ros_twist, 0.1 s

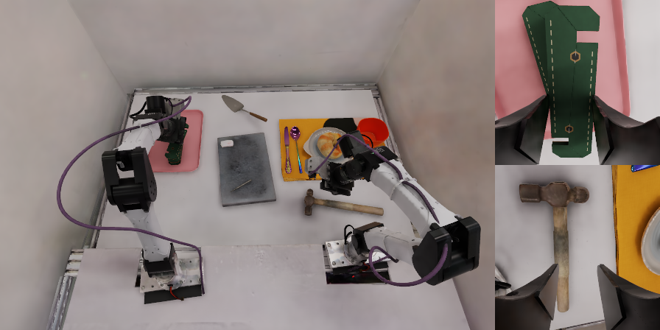R 198 -251 128, 20 30 -93, 96 -24 12, 43. L 479 283 92, 51 -14 -85, -29 -96 -1, 48. Camera -148 63 954, 49 -4 -87, -11 -99 -2

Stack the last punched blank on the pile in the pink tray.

right_twist: {linear: {x: 0.000, y: 0.000, z: 0.000}, angular: {x: 0.00, y: 0.00, z: 0.00}}
right_gripper: {position: 0.044}
left_twist: {linear: {x: 0.017, y: 0.039, z: -0.037}, angular: {x: -0.01, y: -0.04, z: 0.24}}
left_gripper: {position: 0.030}
